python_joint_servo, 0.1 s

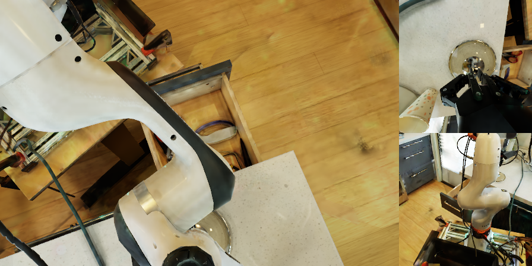R joints 18 7 -21 -121 5 126 -67, 548 -18 61, -5 3 -100, -86 50 5, 15. Camera 528 22 867, -18 16 -97, 68 74 0
arm.servo_j([0.310, 0.122, -0.362, -2.120, 0.093, 2.199, -1.163])
arm.gripper.move(0.015)

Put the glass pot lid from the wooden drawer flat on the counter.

arm.servo_j([0.307, 0.148, -0.363, -2.117, 0.101, 2.235, -1.174])
arm.gripper.move(0.000)
